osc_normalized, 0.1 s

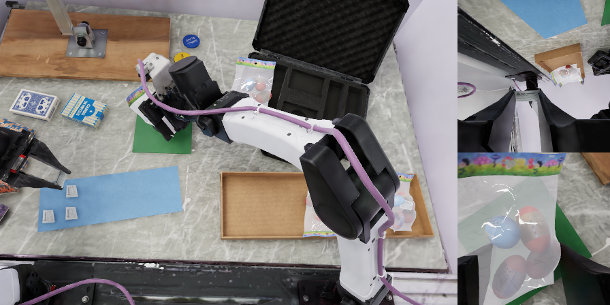R 394 92 56, 43 64 -64, 83 -55 0, 69. L 196 253 170, -7 -47 -88, 92 -37 12, 25. Camera 13 4 707, 41 -9 -91, 0 -100 9

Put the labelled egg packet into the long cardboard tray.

[-0.063, -0.034, 0.024, 0.000, 0.000, 0.042, -0.42, 0.000, 0.000, 0.000, 0.000, 0.000, 0.000, 0.55]
